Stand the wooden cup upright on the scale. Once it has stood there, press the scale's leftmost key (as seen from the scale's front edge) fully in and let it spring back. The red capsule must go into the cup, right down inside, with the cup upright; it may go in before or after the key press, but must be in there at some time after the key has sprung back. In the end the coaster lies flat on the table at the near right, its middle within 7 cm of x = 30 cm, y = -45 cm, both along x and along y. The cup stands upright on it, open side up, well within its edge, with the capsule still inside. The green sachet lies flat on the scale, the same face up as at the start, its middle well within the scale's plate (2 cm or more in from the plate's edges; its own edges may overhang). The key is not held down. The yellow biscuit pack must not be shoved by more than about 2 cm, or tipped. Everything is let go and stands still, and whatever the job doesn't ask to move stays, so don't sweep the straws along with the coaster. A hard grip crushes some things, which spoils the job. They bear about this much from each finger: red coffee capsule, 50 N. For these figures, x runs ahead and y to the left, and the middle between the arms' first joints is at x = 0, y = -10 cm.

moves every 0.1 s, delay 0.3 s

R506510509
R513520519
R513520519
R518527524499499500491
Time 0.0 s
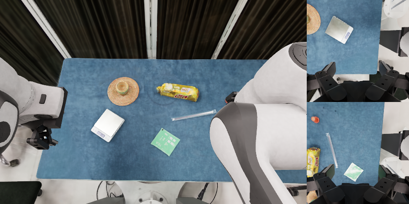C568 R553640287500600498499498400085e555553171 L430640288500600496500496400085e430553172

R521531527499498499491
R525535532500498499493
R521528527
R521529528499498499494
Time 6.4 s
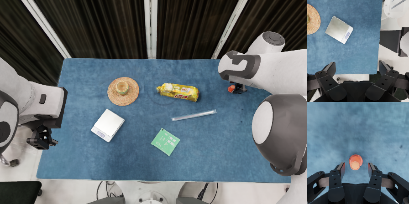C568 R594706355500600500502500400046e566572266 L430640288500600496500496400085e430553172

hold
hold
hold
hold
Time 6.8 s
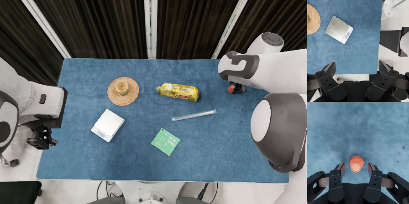C568 R594707355500600500502500400046e566573267 L430640288500600496500496400085e430553172

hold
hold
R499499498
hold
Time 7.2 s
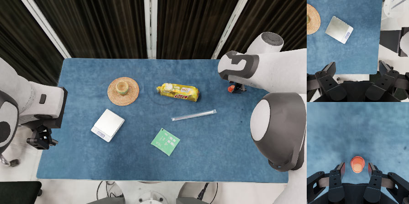C568 R594708356500600500502500400046e566573267 L430640288500600496500496400085e430553172

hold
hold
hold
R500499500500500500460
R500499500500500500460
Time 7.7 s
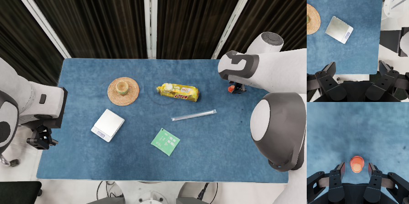C568 R594708356500600500502500400046e566573267 L430640288500600496500496400085e430553172

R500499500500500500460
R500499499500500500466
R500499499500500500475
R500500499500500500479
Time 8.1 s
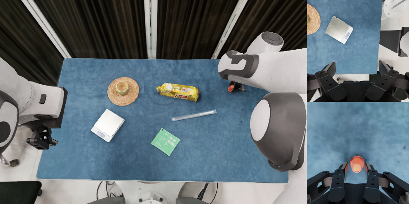C568 R594708356500600500502500400025e566573267 L430640288500600496500496400085e430553172

R500500499500500500480
R500500499500500500480
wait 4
R498485499
R495470499
R478455499
R462446498
R450454496
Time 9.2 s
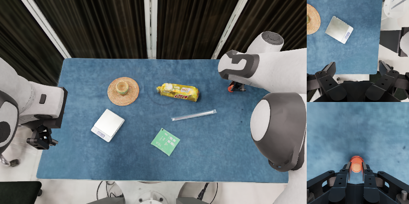C568 R594706356500600499502499400020e565572266 L430640288500600496500496400085e430553172

R445468493
R447481490
R465492489499502497490
R468496489499502497490
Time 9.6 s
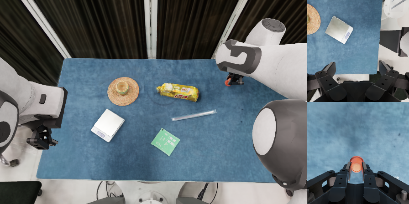C568 R582692358498600500504501400020e562567261 L430640288500600496500496400085e430553172

R468497490499502497490
R462496492500502496490
R469495493500502496490
R467494494501502496490
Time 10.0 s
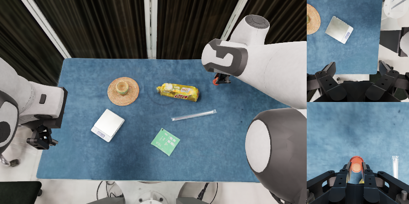C568 R569691356497600500504500400020e557564258 L430640288500600496500496400085e430553172

R465494494501502496490
R461495494501502496490
R470495495501502496490
R468496495501502496490
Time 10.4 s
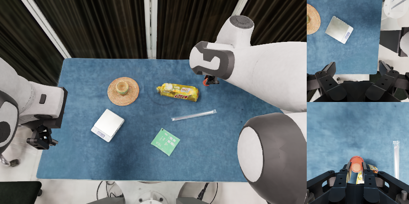C568 R557690356497600499504499400020e554563257 L430640288500600496500496400085e430553172

R467495496501502496490
R462495496501502496490
R470495496501502496490
R468495496501502496490
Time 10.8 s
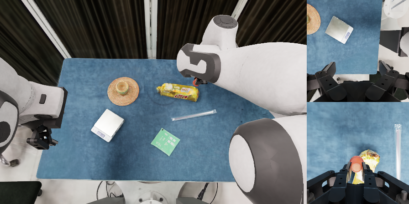C568 R545690355497600499504499400020e550563257 L430640288500600496500496400085e430553172

R466495497501502496490
R461495498501502496490
R470495499501502496490
R468495500501502496490
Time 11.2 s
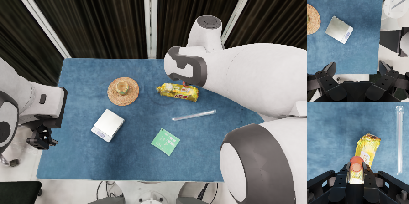C568 R533690354497600499503499400020e547563256 L430640288500600496500496400085e430553172

R467495501501502496490
R462495501501502496490
R470497502501502496490
R467498503501502496490
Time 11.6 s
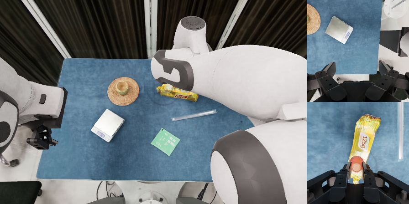C568 R522689353497600499503499400020e544563256 L430640288500600496500496400085e430553172

R465499504501502496490
R460500505501502496490
R468502505501502496490
R467503506501502496490
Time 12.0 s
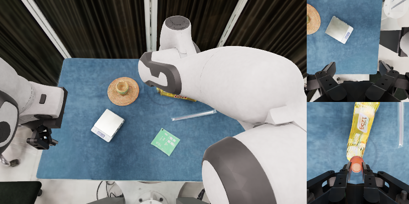C568 R510687352497600499503499400020e540563255 L430640288500600496500496400085e430553172

R465503506500502496490
R460503507501502496490
R468503507501502496490
R465503507501502496490
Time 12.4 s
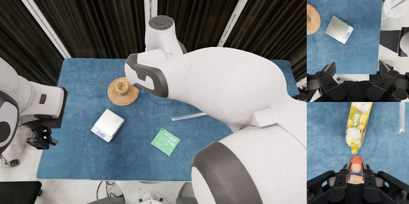C568 R499686351497600499503499400020e537564255 L430640288500600496500496400085e430553172

R463503507501502496490
R458502508501502496490
R467503508502502496490
R465505508502502496490
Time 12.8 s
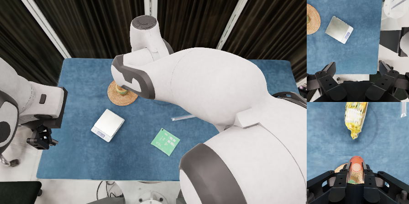C568 R488686350497600498503499400020e533566257 L430640288500600496500496400085e430553172

R466506508502502496490
R467506508501502496490
R469506508502502496490
R477506509502502496490
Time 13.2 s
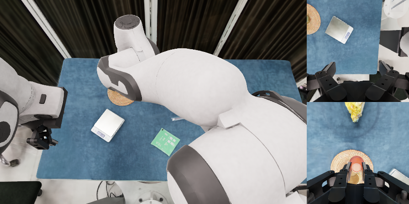C568 R476686350497600498504499400020e529569258 L430640288500600496500496400085e430553172

R482508509502502496490
R486510508502502496490
R489511508502502496490
R490511508502502496490
